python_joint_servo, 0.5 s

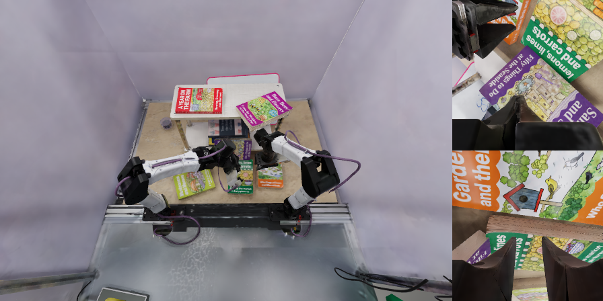R joints 26 90 57 -58 4 108, 230 -167 63, 1 -6 -100, -99 -13 0, 28. L joints -60 88 63 -25 9 98, 223 -53 155, 18 -62 -76, -27 72 -65, 0. Camera -176 -3 952, 49 1 -87, 0 -100 -1
right.servo_j([0.461, 1.568, 1.003, -1.009, 0.066, 1.888])
right.gripper.move(0.028)
left.servo_j([-1.039, 1.530, 1.101, -0.437, 0.155, 1.713])
left.gripper.move(0.000)

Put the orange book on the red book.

right.gripper.move(0.027)
left.servo_j([-1.051, 1.531, 1.101, -0.485, 0.142, 1.746])
